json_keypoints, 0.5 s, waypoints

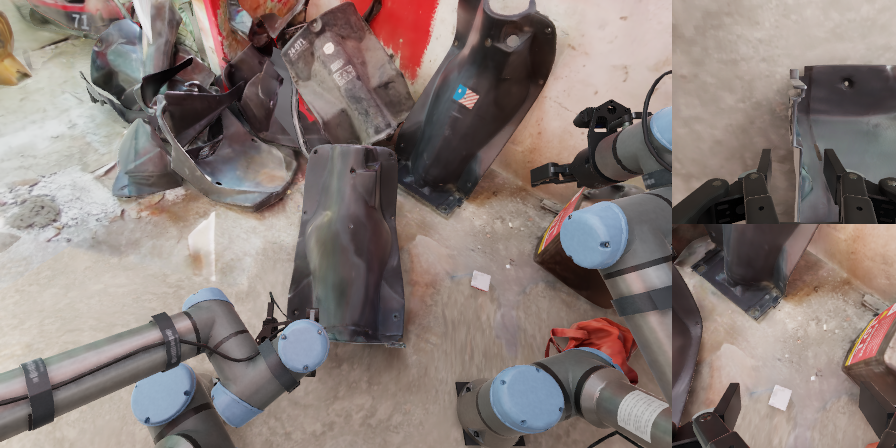R 372 -420 413, 47 -3 -88, -1 -100 3, 87. L 128 75 124, 31 0 -95, 95 -2 31, 42. Camera -134 40 980, 57 -2 -82, 1 -100 3
{"right": {"points": [315.7, -416.6, 518.9, 372.5, -366.4, 411.5, 371.7, -473.5, 414.5]}, "left": {"points": [90.6, 74.3, 237.7, 157.6, 74.1, 133.5, 98.9, 75.5, 114.0]}}

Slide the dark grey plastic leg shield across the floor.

{"left": {"points": [92.2, 74.2, 232.3, 159.1, 73.9, 128.0, 100.4, 75.4, 108.7]}}
